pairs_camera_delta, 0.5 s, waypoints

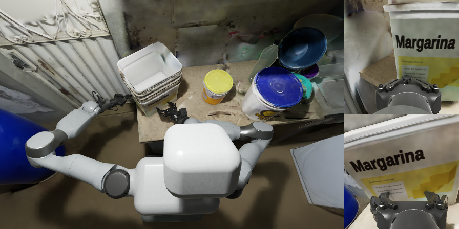R -69 -64 1151, -60 -43 68, 80 -43 43, 89. L -271 -133 1176, 70 -40 59, 65 70 -30, 0. Camera 1126, 1 -39 -92

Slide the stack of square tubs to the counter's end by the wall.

R: position x=-12 y=-17 z=+8 rotation rx=-0.4 ry=+2.0 rz=+4.2 | L: position x=-3 y=-31 z=+13 rotation rx=+0.2 ry=+0.3 rz=+0.7
